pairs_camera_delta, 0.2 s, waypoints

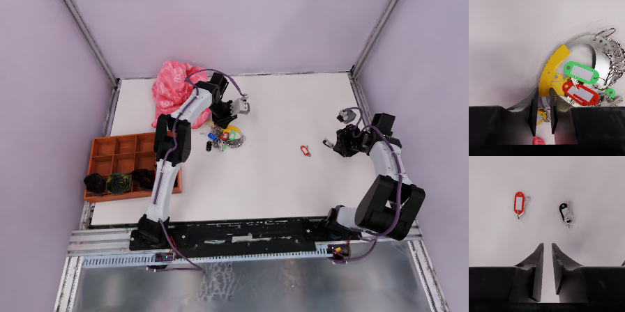R 386 -35 976, -35 -19 92, 86 -44 24, 15. L -39 -136 1118, 47 36 81, 8 89 -44, 17. Camera 947, 0 -47 -89

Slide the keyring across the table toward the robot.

R: position x=+0 y=+0 z=+0 grip=-1 | L: position x=+1 y=+2 z=-11 rotation rx=+0.3 ry=-1.8 rz=-2.6 grip=-17
